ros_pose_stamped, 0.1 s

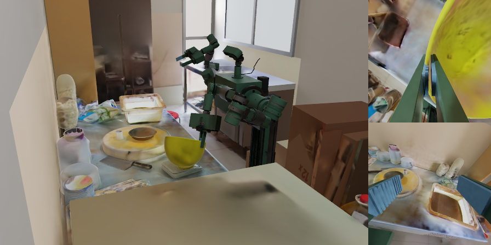R 184 -472 459, 94 1 -35, 11 -96 27, 86. L 366 335 194, 28 31 -91, 54 -83 -12, 4. Camera 945 1677 843, -32 -88 -34, -94 34 0
right_pose: {position: {x: 0.1841, y: -0.4718, z: 0.4587}, orientation: {x: 0.813, y: 0.124, z: 0.564, w: 0.080}}
right_gripper: {position: 0.0858}
left_pose: {position: {x: 0.3659, y: 0.3346, z: 0.1943}, orientation: {x: -0.940, y: -0.263, z: -0.183, w: 0.116}}
left_gripper: {position: 0.0035}

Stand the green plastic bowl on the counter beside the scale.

right_pose: {position: {x: 0.1842, y: -0.4718, z: 0.4587}, orientation: {x: 0.813, y: 0.124, z: 0.563, w: 0.080}}
left_pose: {position: {x: 0.3585, y: 0.3962, z: 0.1950}, orientation: {x: -0.937, y: -0.273, z: -0.188, w: 0.114}}
left_gripper: {position: 0.0000}
